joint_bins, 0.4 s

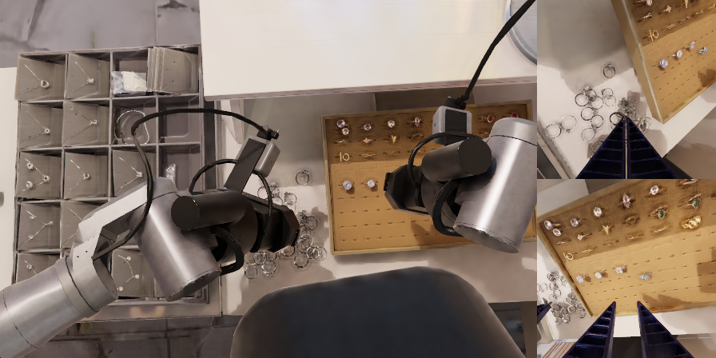R joints -24 -56 31 -131 -50 88 -13, 285 -191 101, 22 12 -97, -31 -93 -18, 28. L joints -38 39 -55 -113 45 61 50, 299 -25 63, 19 -52 -83, -53 -77 36, 4. Camera 116 29 1113, 22 -4 -97, -16 -99 0

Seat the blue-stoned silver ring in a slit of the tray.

139 134 105 134 99 113 152 69 156 136 139 115 118 98 119 0
